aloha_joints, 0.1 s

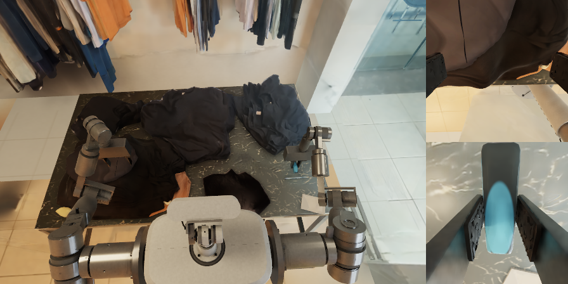R joints 143 -67 -99 -53 22 106 -6, 556 -499 66, -1 -1 -100, -1 -100 1, 27. L joints -134 -77 114 -112 -44 140 -48, 485 414 311, 3 -2 -100, 0 -100 2, 94. Camera -156 -21 1387, 56 -1 -83, -5 -100 -2
[-2.332, -1.346, 1.994, -1.961, -0.769, 2.449, -0.831, 1.00, 2.497, -1.165, -1.727, -0.933, 0.378, 1.857, -0.110, 0.29]

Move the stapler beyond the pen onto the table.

[-2.338, -1.347, 1.995, -1.956, -0.770, 2.449, -0.830, 1.00, 2.588, -1.202, -1.755, -0.712, 0.348, 1.725, -0.149, 0.13]
